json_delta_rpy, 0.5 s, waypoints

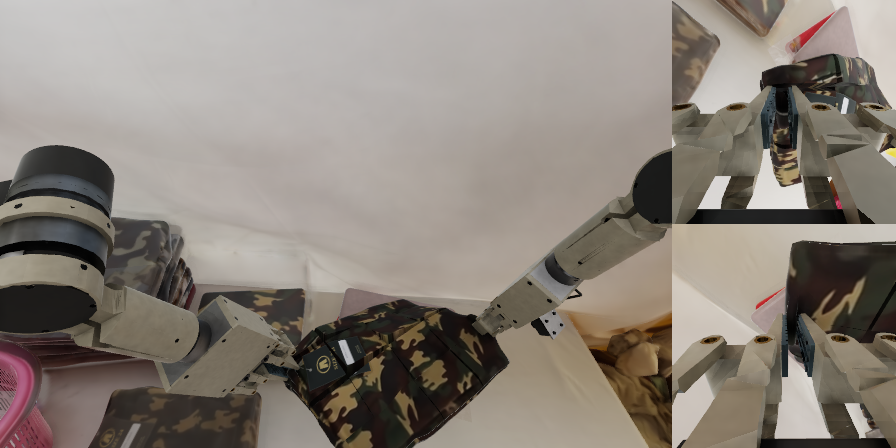R 706 -228 216, 32 6 -95, -58 80 -15, 9. L 640 69 209, 35 -32 -88, 51 -72 47, 10. Base. Camera 408 1 627, 80 0 -60, 0 -100 0

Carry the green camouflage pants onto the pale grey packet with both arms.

{"right": {"grip": 0.00}, "left": {"position": {"x": -0.1, "y": -0.1, "z": 0.0}, "grip": 0.00}, "base": {"forward": 21.4, "left": 12.4, "turn_left": -1.2}}
